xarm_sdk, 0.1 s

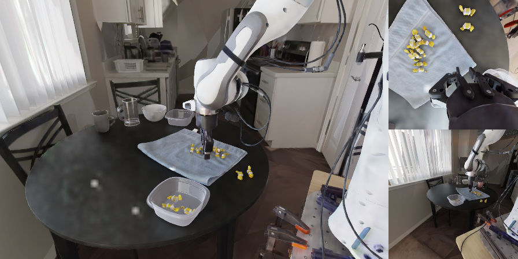R 490 -28 99, -1 1 -100, -66 75 1, 35. Camera 139 568 509, 51 -75 -41, -83 -56 0
arm.set_servo_cartesian([490.3, -28.3, 99.2, 179.4, -0.2, -138.6])
arm.set_gripper_position(340)

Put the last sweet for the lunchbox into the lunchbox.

arm.set_servo_cartesian([490.8, -112.0, 91.3, 180.0, -0.5, -123.3])
arm.set_gripper_position(342)
